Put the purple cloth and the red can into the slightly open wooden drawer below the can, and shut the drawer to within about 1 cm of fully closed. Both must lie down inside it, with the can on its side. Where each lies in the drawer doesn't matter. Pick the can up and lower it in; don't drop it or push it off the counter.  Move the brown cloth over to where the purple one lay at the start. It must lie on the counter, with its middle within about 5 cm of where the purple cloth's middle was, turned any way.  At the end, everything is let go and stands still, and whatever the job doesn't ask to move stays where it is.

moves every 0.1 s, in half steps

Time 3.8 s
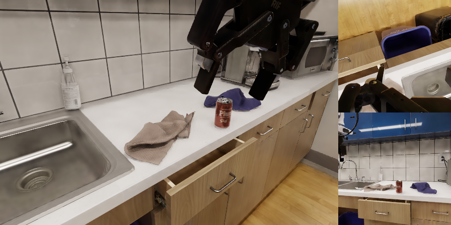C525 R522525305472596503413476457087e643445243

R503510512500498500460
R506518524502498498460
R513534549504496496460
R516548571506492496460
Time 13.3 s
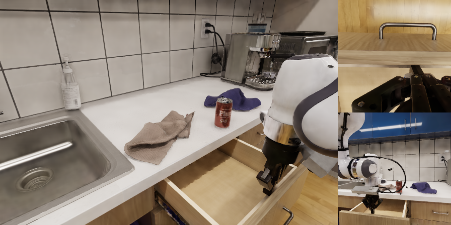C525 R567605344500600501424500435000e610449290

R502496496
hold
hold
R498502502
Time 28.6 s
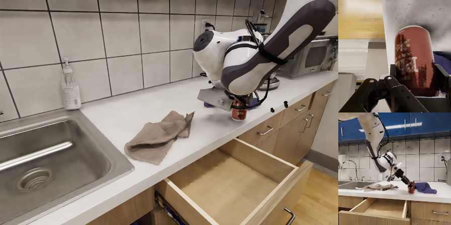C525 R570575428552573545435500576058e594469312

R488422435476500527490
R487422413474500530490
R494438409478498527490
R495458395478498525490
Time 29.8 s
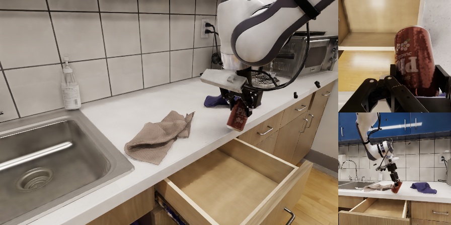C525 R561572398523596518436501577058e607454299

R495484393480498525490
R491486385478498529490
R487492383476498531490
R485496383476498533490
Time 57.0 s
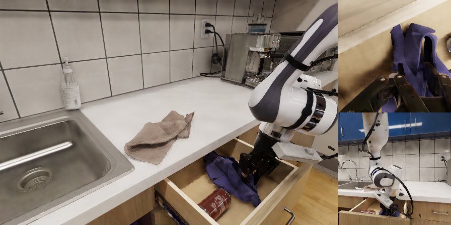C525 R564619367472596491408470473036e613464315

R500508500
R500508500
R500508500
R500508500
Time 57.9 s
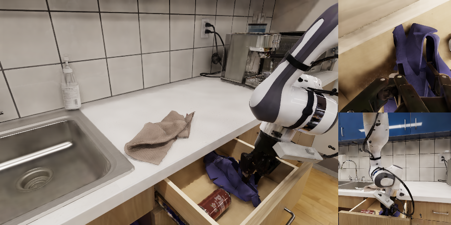C525 R565618368472596491408471473036e613463314

R524402505
R524378505
R510356503502512496540
R498342498504520492540
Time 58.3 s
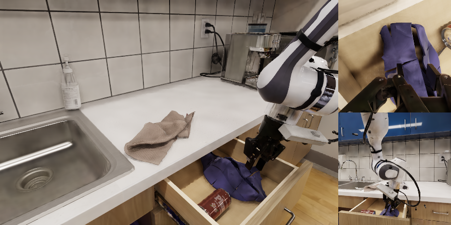C525 R568605372472596491408471473044e615457307

R476334496505530488540
R460330495505536484537
R442344502505540484528
R433358514505542484518
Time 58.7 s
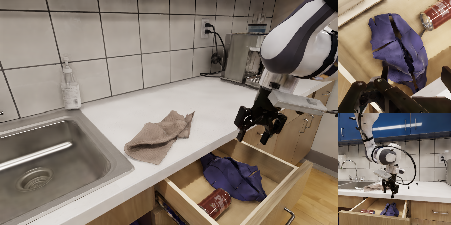C525 R561584375479598498403479486082e616449294

R428390528503540486509
R426418537503536488500
R429440542501532490500
R425460547501530490500
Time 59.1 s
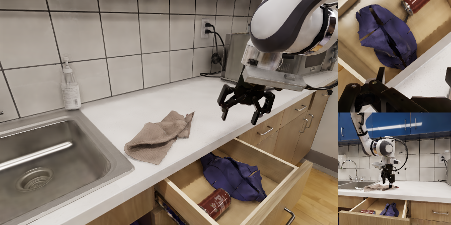C525 R552573379484599503401484499087e615448290

R420472555501528490500
R414480559501528490500
R429484548500522494500
R427484550500522494500
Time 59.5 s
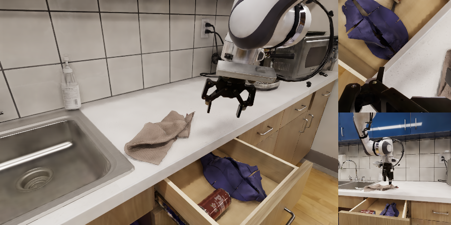C525 R541570387490599505401489510087e609452297

R425482551501524492500
R414476557502526492500
R425478547502522494500
R421478549502522494500
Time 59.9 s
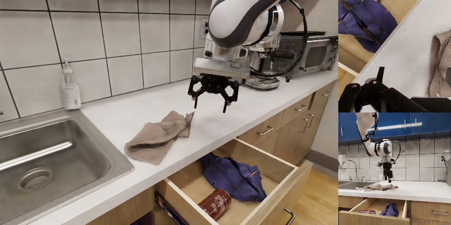C525 R532569394494600507402492519087e603458303

R419478553502524492500
R412474559502526492500
R423476547502522494500
R423478547502520494500
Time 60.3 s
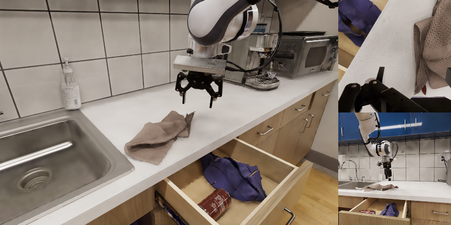C525 R524568401498600508404496527087e597464307

R429478544502520494500
R431476542502518494500
R436476536502518496500
R442476530502516496500
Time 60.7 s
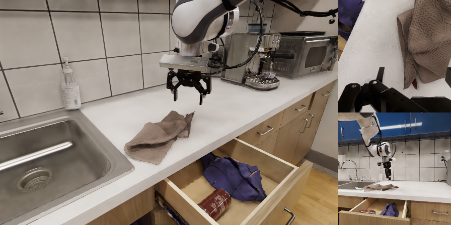C525 R516568407502600508406499534087e591472312

R450476525504514496500
R457476521504512498500
R461474518504510498500
R463474514502510498500
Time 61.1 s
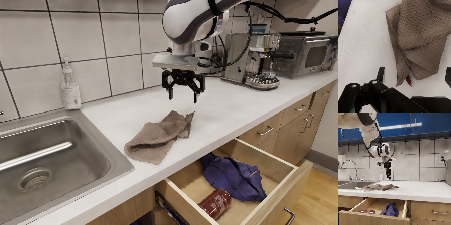C525 R512568410504600509407500537087e587478315

R465474512502510498500
R465474512502510500500
R467474508504510500500
R472476504504508500500
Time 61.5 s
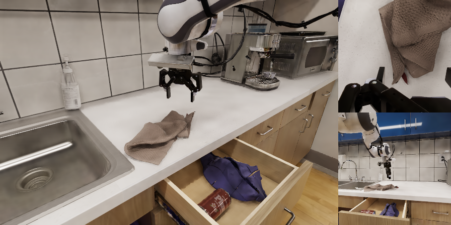C525 R510567412505600509408501539087e585482316

R478476499502508500500
R480476497502506500500
R482474497502506500500
R482474495502506502500
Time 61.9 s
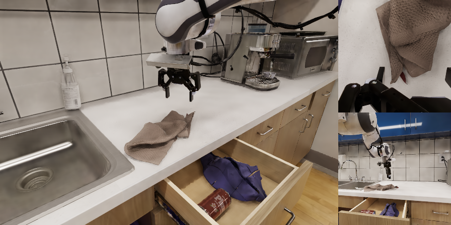C525 R509567412505599509408501540087e584483317

R484478495
R490486495
R498492496
hold
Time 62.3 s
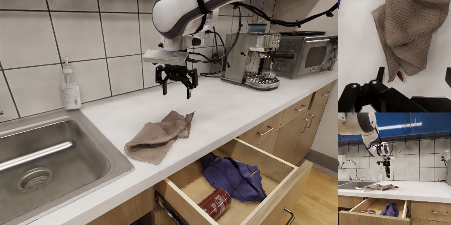C525 R507564412505599510409500541087e584483316

hold
hold
hold
hold
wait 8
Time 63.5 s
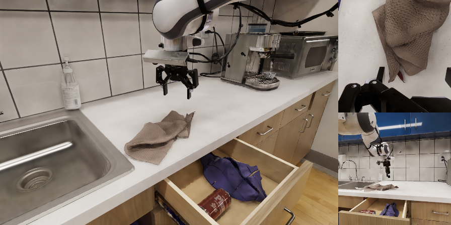C525 R507565412505599509409500542087e584483316

hold
hold
hold
hold
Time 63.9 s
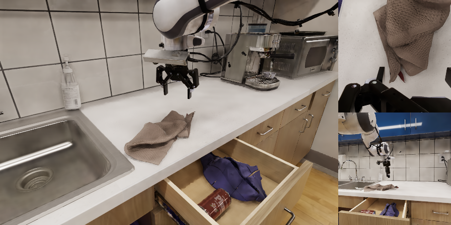C525 R507564411505599509409500542087e584483316

hold
hold
hold
R500518504
R502532504
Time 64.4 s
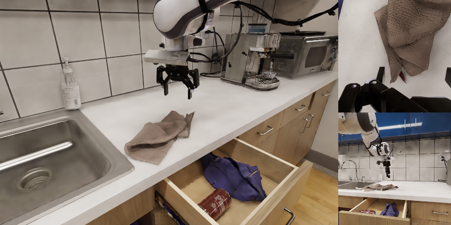C525 R508565411505599509409501542087e584483316

R505560508502502500500
R505582512
R505580514502504502500
R503586518502506502500
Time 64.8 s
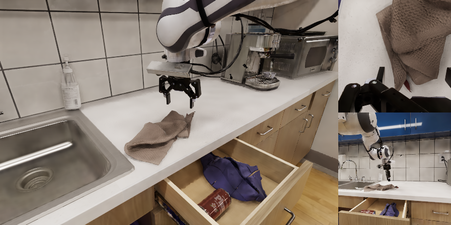C525 R510574411505600508409502542087e584484317

R499582522504506502500
R496570524504506502500
R493564522506504500500
R491556519506504500500
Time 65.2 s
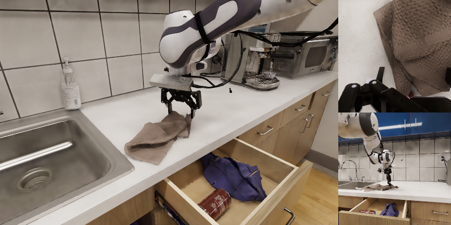C525 R511584412505600507410502543087e584487319

R491548519506504500500
R491540519506504500500
R491534519506504500500
R491532517506504500500
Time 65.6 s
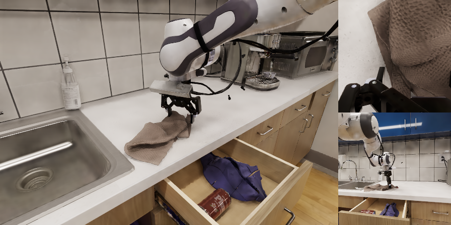C525 R511589412505600507410502543087e583489319

R491532517506504500500
R491532515506504500500
R493530516
R493530516
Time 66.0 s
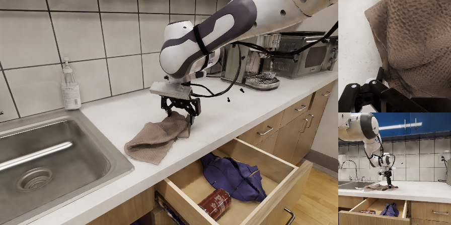C525 R511590412505600508410501544087e583490320

R493530514
R493530514
R493532514
R495532514
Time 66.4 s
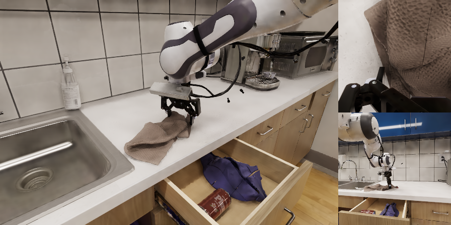C525 R511590412505600508410501544087e583490320

R495532514
R495532514
R495530514504502500460
R495530514504502500460
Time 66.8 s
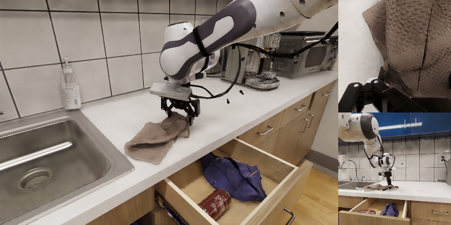C525 R510590413504600508410500544079e583490320

R497528510502502498460
R499530508502502498460
R500530506502502498460
R500530506502502498460
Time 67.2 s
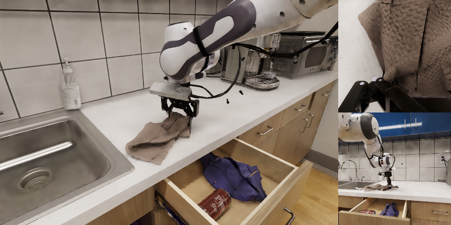C525 R510590413504600509410500544074e583490320

R500530506
R500530506
R500530506
R500530506
R500530506
R500530506
R500530506
R500530506
R500530506
R500530506
R500530506
R500530506
R500526506
R500520506
R500506506
R500494506
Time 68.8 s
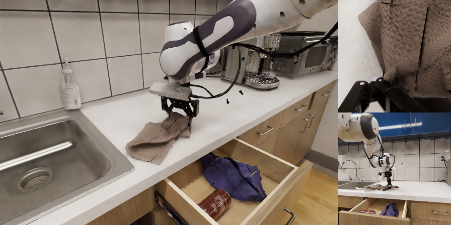C525 R510590413504600509410499544074e583490320

R504472506
R506454506
R512434505
R516420501500502496460
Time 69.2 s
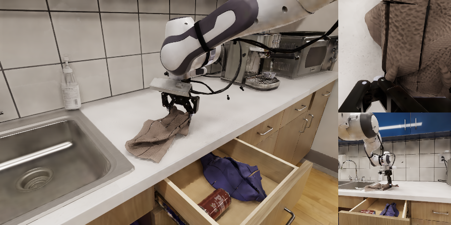C525 R510586415503599510410498544070e583488319

R518426497498500496460
R518440495498500496460
R514462493498500496460
R512482493496500496460
